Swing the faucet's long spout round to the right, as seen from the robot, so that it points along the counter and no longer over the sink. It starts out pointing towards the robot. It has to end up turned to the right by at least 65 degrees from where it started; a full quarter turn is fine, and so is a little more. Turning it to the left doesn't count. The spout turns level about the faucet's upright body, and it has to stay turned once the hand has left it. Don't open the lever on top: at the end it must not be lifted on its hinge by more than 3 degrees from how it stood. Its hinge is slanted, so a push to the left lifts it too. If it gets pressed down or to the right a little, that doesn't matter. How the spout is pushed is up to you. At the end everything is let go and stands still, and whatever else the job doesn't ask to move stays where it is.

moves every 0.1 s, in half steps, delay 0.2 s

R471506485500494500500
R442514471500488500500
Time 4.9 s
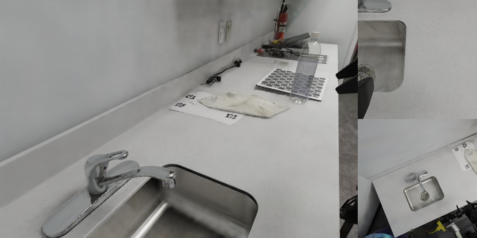C527 R570533346436567538552501585086

R412520456500484502500
R399524453500484502500
R391528451500486502500
R389530452502488502500
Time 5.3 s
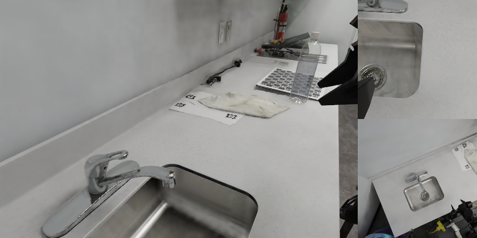C527 R557537340433567532544502590086

R390530454502490502500
R388532456500492502500
R388534462
R388538464500496502500
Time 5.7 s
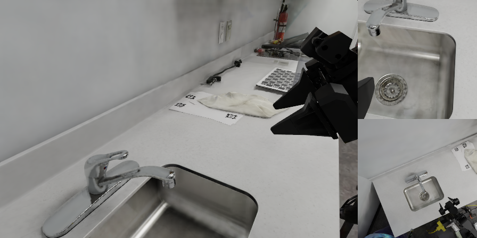C527 R536544330430566527537501593086

R393542473
R395544481
R416542496500504500500
R434538503500506502500
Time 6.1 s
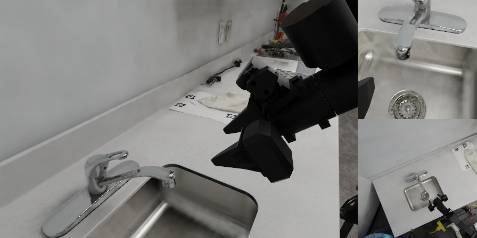C527 R514553324429565525534501594086

R466520504
R488508501
hold
hold
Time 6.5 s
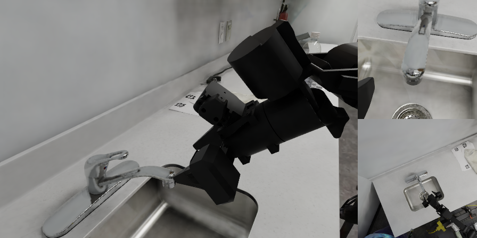C527 R503560324429565528537501593086

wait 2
R482510507
R467520512
R459526516500502500500
R459528520
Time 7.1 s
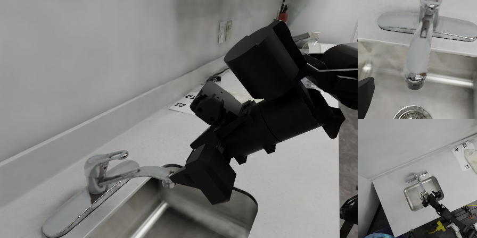C527 R501560324429565528537501593086

R473522527500504500500
R488518537500506500500
R508514546500508498500
R520504545500510500500
